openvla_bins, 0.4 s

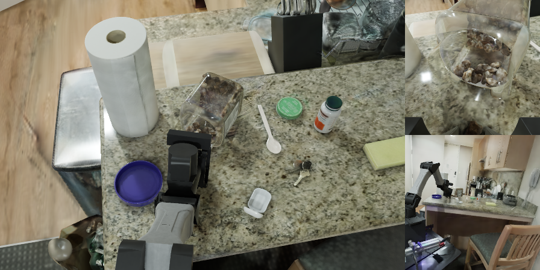R -24 81 916, 12 -41 90, 99 12 -8, 38. Camera 817, 1 -56 -83

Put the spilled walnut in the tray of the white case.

128 128 129 128 128 128 113
